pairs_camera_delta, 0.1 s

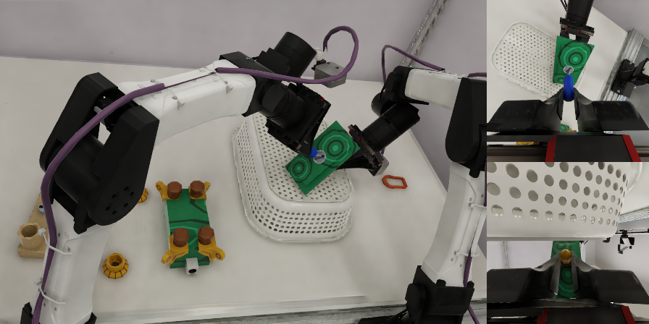R 177 3 897, -76 63 19, 45 71 -55, 22. L 112 -30 805, 57 26 78, 61 51 -61, 21. Camera 731, 19 -68 -71

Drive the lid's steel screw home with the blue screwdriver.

R: position x=-1 y=-1 z=-2 rotation rx=-0.7 ry=-0.4 rz=+0.4 grip=-22 | L: position x=+0 y=-3 z=-1 rotation rx=+12.5 ry=+5.3 rz=+18.1 grip=-21
